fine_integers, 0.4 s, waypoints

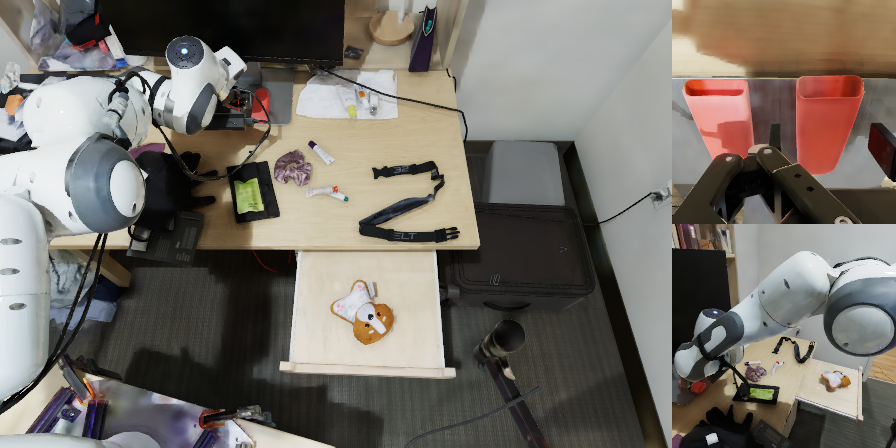R 830 145 41, 40 11 -91, -26 96 0, 65. Camera 136 -326 928, 43 11 -89, 25 -97 0
83001,14506,4059,-3614,26935,742,6497

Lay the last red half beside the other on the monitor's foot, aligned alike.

75046,12770,11276,-3545,27063,732,8713
